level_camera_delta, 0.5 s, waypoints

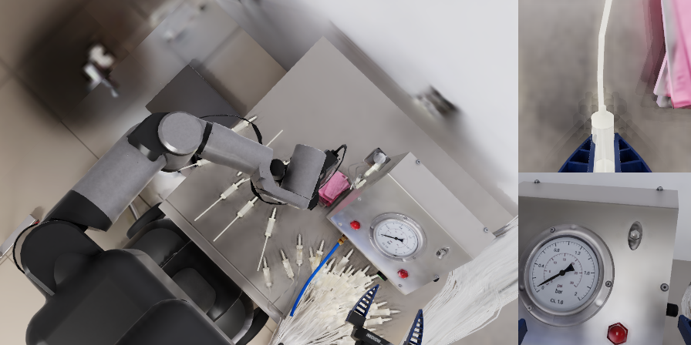R 304 1021 -227, 47 28 84, 87 1 -50, 102. L 109 1209 18, 7 99 -7, 70 -10 -71, 11. Camera 1232, 1 100 5, 100 -1 0

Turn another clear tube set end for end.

L499508501500500500516
